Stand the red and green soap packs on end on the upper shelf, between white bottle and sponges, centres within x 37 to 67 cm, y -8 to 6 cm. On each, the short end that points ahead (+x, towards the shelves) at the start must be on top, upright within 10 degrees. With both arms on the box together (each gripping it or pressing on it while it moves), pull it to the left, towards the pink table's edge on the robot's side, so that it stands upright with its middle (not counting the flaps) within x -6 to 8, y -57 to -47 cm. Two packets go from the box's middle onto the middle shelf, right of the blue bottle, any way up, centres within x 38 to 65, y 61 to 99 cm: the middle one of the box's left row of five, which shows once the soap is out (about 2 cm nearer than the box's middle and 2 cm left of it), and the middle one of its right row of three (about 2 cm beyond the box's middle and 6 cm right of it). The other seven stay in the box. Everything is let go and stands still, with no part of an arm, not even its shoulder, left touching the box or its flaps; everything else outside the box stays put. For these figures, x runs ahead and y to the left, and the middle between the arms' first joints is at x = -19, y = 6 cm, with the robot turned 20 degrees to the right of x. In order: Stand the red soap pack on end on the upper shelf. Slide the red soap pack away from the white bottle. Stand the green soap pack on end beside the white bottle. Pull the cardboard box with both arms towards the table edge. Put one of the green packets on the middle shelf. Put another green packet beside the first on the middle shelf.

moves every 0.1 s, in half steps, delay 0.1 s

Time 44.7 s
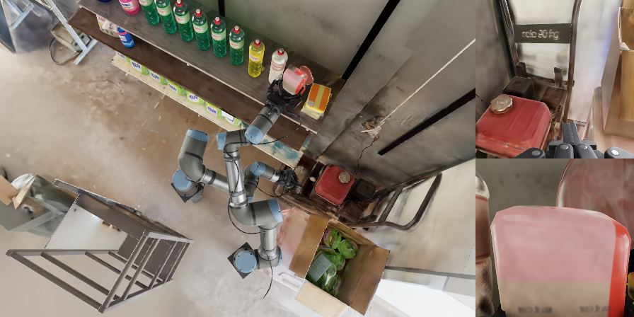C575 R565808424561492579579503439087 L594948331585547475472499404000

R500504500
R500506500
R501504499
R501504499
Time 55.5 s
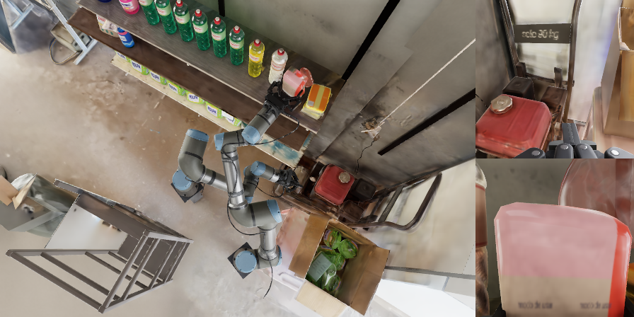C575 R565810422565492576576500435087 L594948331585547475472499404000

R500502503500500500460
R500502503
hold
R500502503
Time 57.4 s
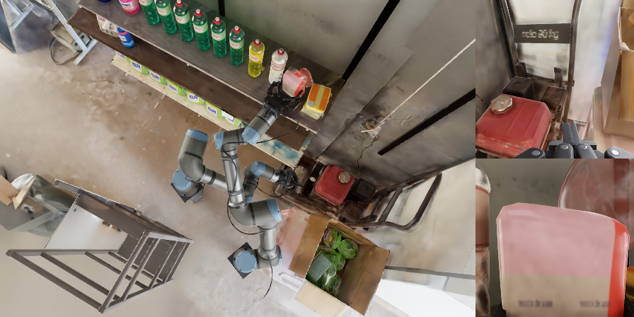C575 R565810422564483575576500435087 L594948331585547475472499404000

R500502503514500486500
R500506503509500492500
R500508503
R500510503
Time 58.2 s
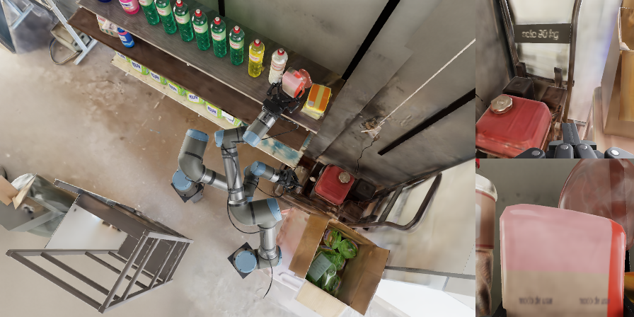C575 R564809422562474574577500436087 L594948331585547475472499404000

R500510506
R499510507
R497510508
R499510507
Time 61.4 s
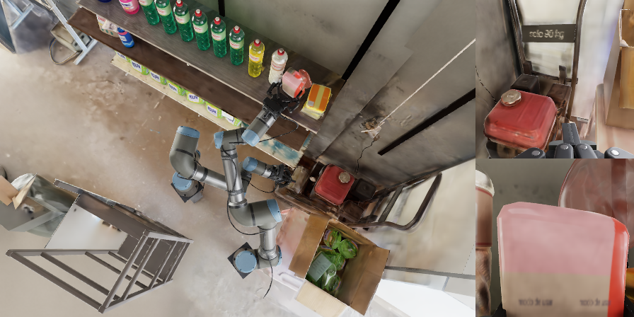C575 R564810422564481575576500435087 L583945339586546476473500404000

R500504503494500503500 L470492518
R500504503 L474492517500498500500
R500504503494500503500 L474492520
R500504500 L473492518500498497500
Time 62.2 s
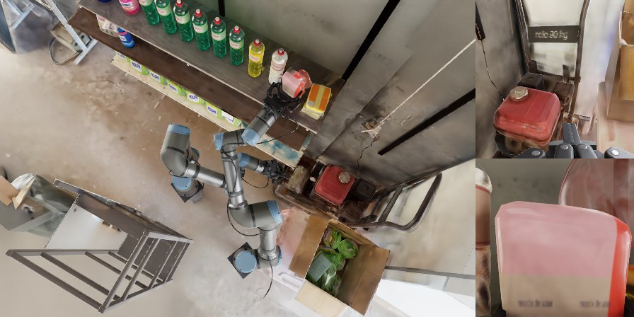C575 R564810422564486575576500435087 L573942345586545477474500403000

R500504503494502503500 L472492520
R500504503 L473492518
R500504503496500501500 L474492517
R499504501497500503500 L474492517499498499500
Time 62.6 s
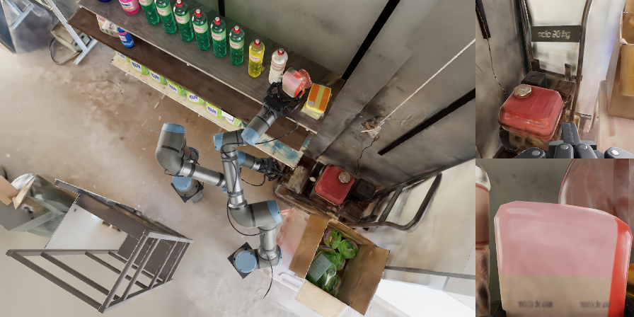C575 R564810422565488575576500435087 L569941348587545478475500403000

L473492518
R500504503496500504500 L472492520
L472492520
R500504503494500503500 L470494518
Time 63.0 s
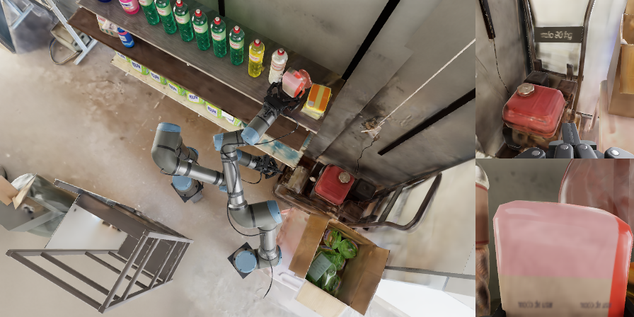C575 R565810422565491576576500435087 L564939351587544478476499403000

L473492518501498499500
R499504501494500503500 L474492517
L474492517
R500502500496500504500 L473492518
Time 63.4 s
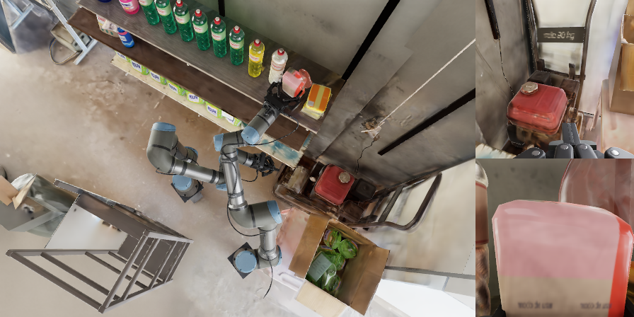C575 R564811422565494576576500435087 L559938354587544479477500403000

R500502500 L472490520499500499500
R499502501496500504500 L473490518
R499502501 L473490518500498497500
R500502503494500503500 L473490518
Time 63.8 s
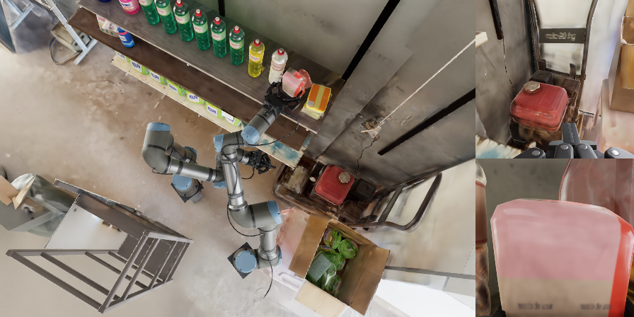C575 R565811422565497576576500435087 L554936357588543479477500403000

L472490520
R500502500497500503500 L474492517
L474490517
L476488518499498499500
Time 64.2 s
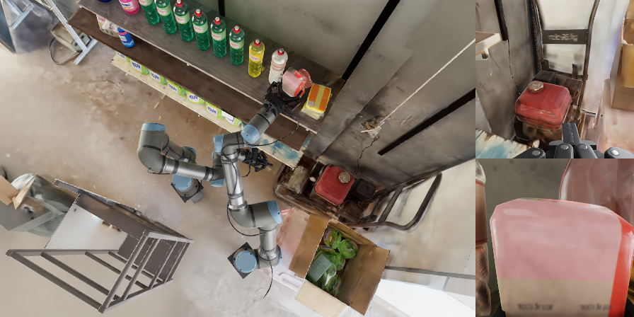C575 R564811422565499576576500435087 L550935360588543480478500402000

R500502500499500501500 L474486520
L474488517
L474486517
R501502501497500500500 L474486517501498499500
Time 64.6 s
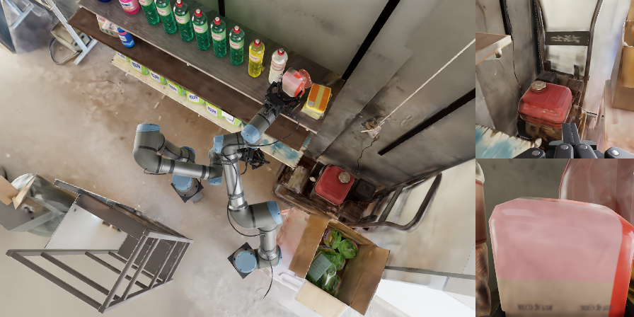C575 R564811422565499576576500435087 L545932363589542480479500402000

L474486520
L476488518
R500498500 L477486517499498499500
R500496500 L477484514
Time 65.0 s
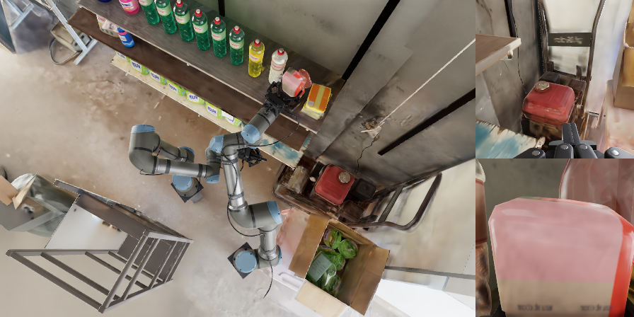C575 R564811422565500576576499435087 L541930367589541482480500402000

R499492499 L477484517500498497500
R497490497500498503500 L476484518
R497488494 L476482518
R499488493 L476482518499500499500
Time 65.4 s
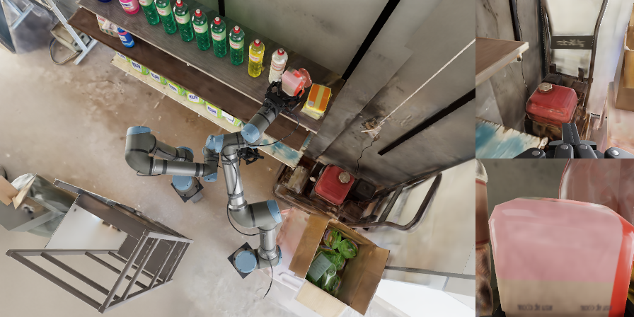C575 R564811422564502577577499436087 L537927369590540482481500402000

R502484490 L477480517
R500486492501498499500 L479482515499498496500
R499488490 L480478514
R494494489501494499500 L481478515
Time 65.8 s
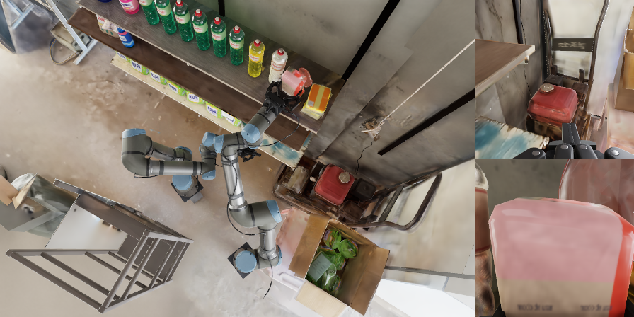C575 R563810422563502578578498437087 L533923372591538483481500402000

R496490482503494500500 L480478517500498497500
R493490482501492501500 L480476517
R496490482501494501500 L479476515
R496490482 L480478517
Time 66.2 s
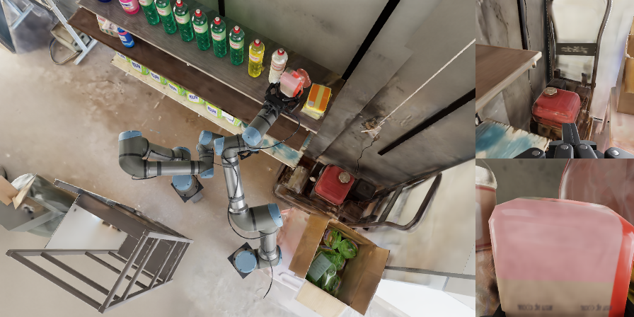C575 R562810420560502580580499440087 L529920375591537484482500402000

R494492483503494500500 L480476517500498497500
R494490483503494500500 L481478515
R492490483503494500500 L481476513
R496488482503496500500 L483476514500500497500
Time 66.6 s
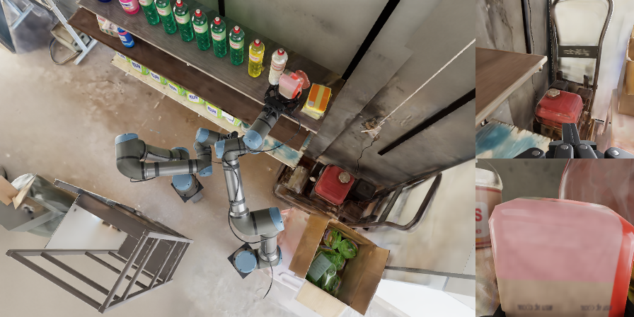C575 R560810418557502582582499443087 L526916378592536484483500401000

R494490483503494500500 L481472515
R494492483501494501500 L483474517499498496500
R496490482501494501500 L483472514
R496490482501494501500 L483474514
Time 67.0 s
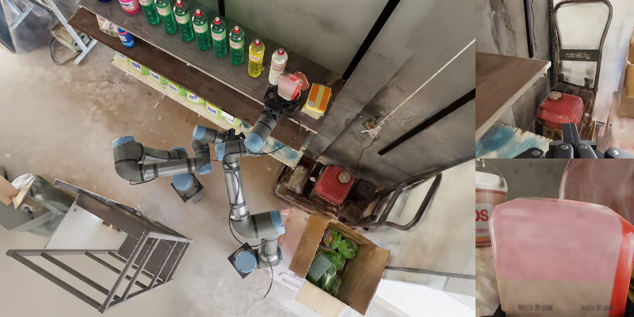C575 R559810417554502584584499446087 L523912381593535485484500401000

R494490483503494500500 L483472514500500497500
R494492483503494500500 L483474514
R497492486 L486474514501498496500
R497494489 L486472514
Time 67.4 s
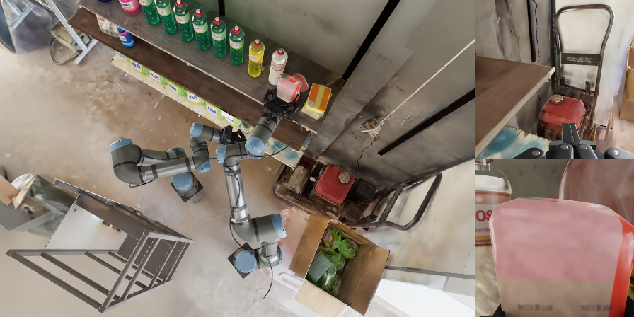C575 R557810415551502586586499449087 L520907383593533485484500401000

R502492490 L486470514499498496500
R502494490 L484470513
R500494489503498500500 L484470513499498496500
R500494489 L486470514
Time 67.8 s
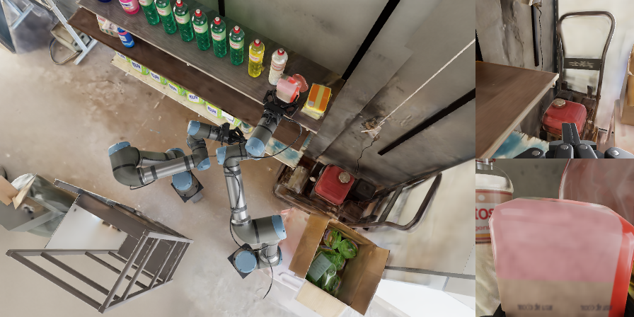C575 R557810415551502586586499449087 L517902385594532486485500401000

R499494490 L486470514
R502492490 L487472513500500497500
R502494490 L487474513
R500494492 L487472513500498494500
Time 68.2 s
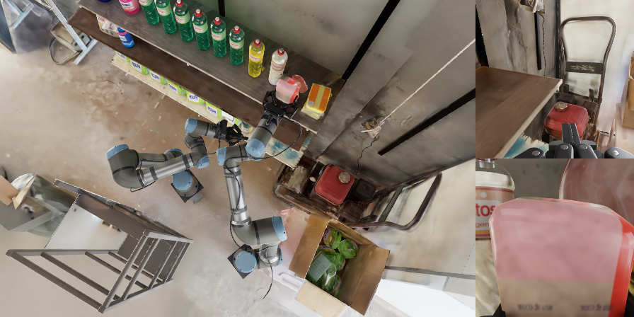C575 R557811414550501587587499450087 L515897388594530486486500401000

R501494493 L487470513
R501494493 L487470513
R503496494 L487468513
R503496494 L487470513500498497500
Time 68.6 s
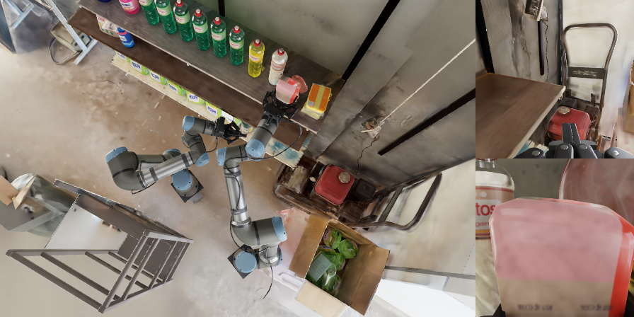C575 R557811414550501587587499450087 L513892390595528487486500401000

R501498496 L487470513
R501498496 L489472511499498496500
R501498496 L489470511
R501498496 L491472511
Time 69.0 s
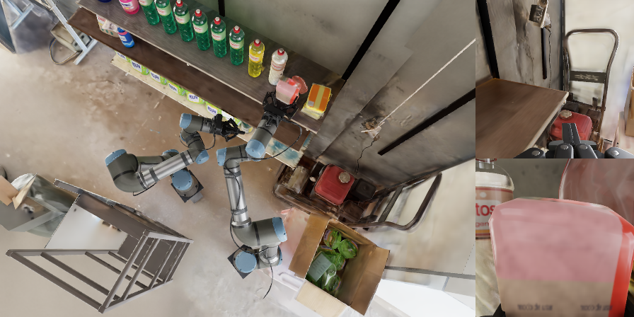C575 R557811414550501587587500450087 L511887392596526488487500401000

L490468513500498497500
L490468513
L489470511501498496500
L489468511
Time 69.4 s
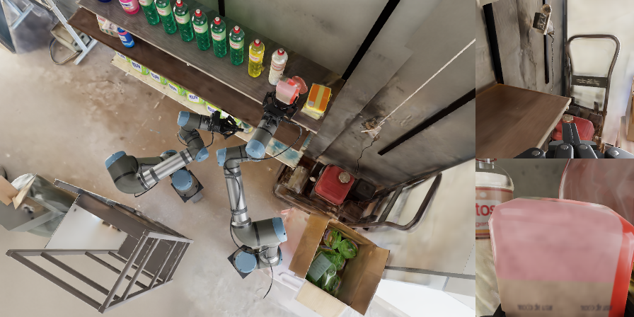C575 R557811413550501587587500450087 L509882394596525489488500401000

L490470510500500497500
L491470511
L493472510499500496500
L493470510
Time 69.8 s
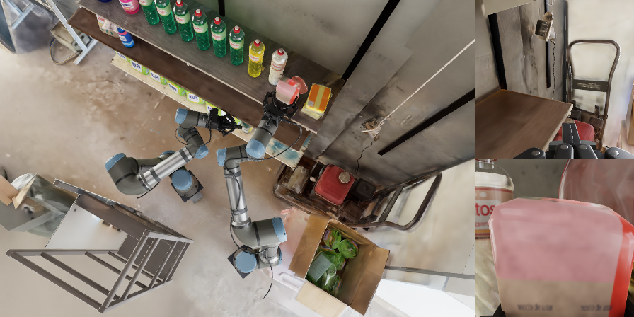C575 R557811413550501587587500450087 L507877396597523489488501401000

L493468510
L491466511500498497500
L493468510
L491468508
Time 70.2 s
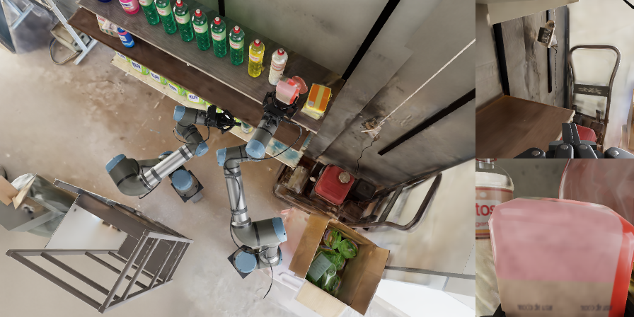C575 R557811413550501587587500450087 L506871398597521490489501401000

L491468508500498497500
L493470510
L494470508
L494468508499500499500
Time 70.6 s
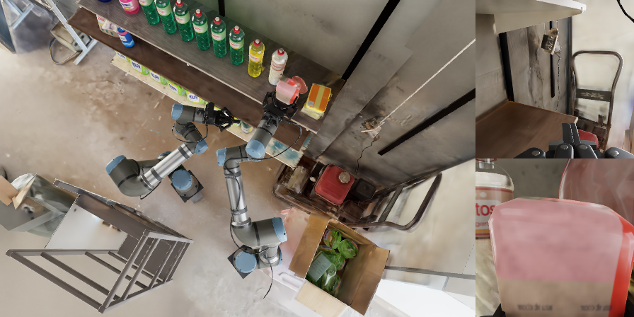C575 R557811413550501587587500450087 L505866399597520491490501400000

L494466508
L496466510499500496500
L496466507
L496466507
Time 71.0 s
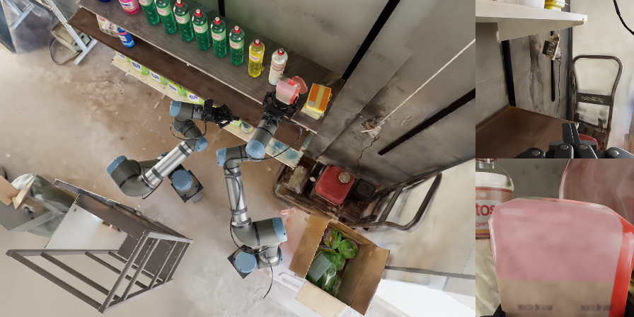C575 R557811413550501587587500450087 L504860401598518490490500400000

L496466507500498497500
L494470508
L496470507
L496468507
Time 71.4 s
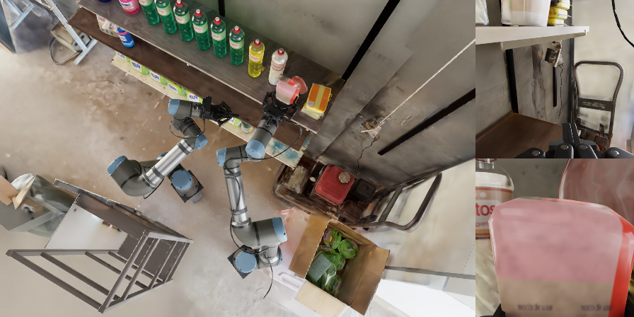C575 R557811413550501587587500450087 L503855402598517491491500400000

L499466507500500497500
L499466507
L500466506
L497466506500498497500
